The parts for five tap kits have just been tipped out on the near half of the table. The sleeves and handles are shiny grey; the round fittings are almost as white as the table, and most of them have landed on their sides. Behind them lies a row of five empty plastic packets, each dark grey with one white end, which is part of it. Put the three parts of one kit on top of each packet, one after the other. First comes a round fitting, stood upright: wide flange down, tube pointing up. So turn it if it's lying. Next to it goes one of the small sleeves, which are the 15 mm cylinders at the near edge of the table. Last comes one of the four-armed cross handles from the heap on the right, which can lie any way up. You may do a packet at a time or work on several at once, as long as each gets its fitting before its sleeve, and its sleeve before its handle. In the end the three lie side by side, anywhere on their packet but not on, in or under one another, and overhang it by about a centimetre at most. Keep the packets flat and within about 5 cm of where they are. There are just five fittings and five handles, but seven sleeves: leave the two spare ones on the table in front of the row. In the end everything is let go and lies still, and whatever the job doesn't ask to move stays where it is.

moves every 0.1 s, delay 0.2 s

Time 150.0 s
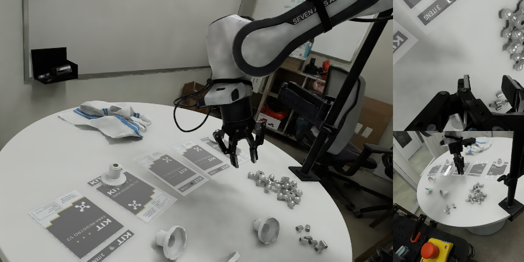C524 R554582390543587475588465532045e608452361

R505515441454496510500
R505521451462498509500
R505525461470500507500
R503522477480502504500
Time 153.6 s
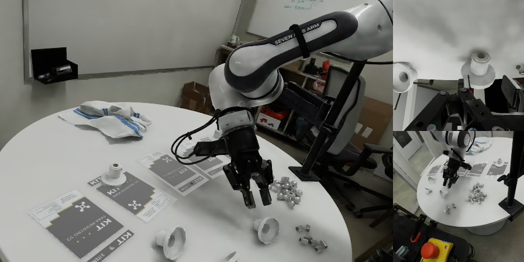C524 R559589364540562433587499550045e614471367

R501517491e510513504
R499517491e511514504
R499517492
R497515495
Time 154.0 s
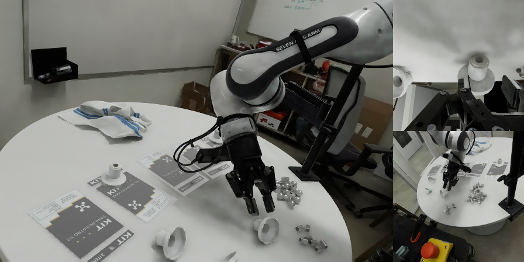C524 R562592362540562432587499550045e614471367

R496514496
R495514496
R495514496
R495513496e512517504
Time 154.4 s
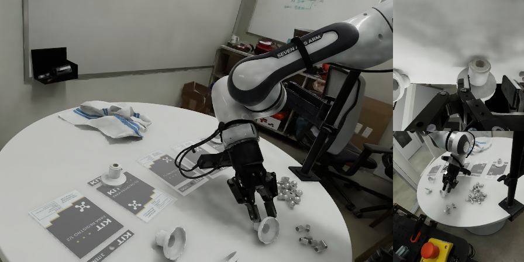C524 R563594361540561432587499550045e615472367

R495512497e513517504
R494512497502502501500
R494511498502503501500
R494509499502503501500
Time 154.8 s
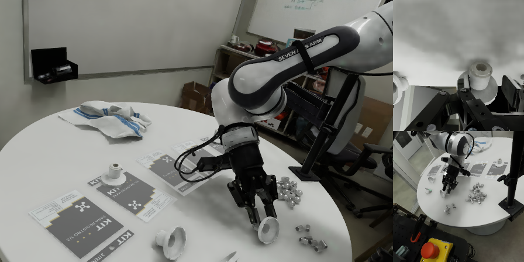C524 R563596360540562432586500550045e616473368

R493508499502503501500
R493508500502502501500
R493508500502502501500
R493508500502502501500
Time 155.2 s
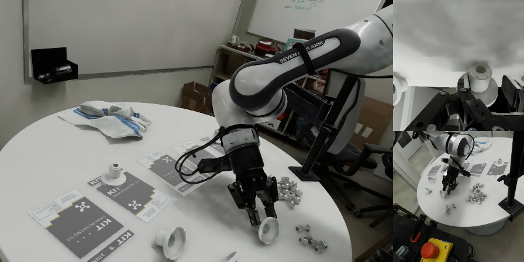C524 R563596359540561432586500550045e617475368

R493507499502503501500
R496506500
R498503500
hold
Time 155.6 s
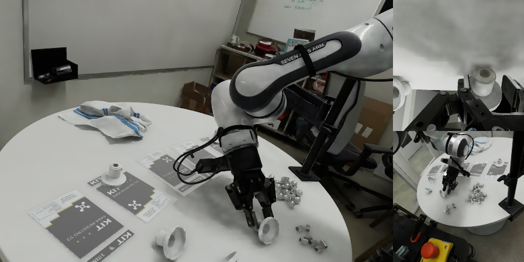C524 R562598359538563432587500549045e618476368

hold
hold
hold
hold
